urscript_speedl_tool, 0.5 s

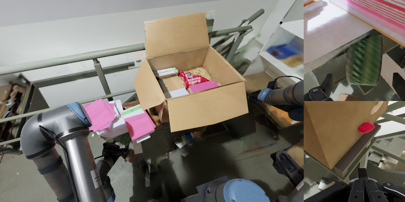R 635 742 597, -62 61 49, 62 1 78, 0. L -192 876 323, 23 59 77, 96 0 -29, 88. Camera 842, 0 80 60, 100 0 0

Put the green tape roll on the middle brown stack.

speedl(in_tool([0.000, 0.000, 0.000, 0.00, 0.00, 0.00]), a=5) # right
rq_move(254) # right
speedl(in_tool([0.002, 0.004, 0.022, 0.02, 0.01, 0.02]), a=5) # left
rq_move(33) # left
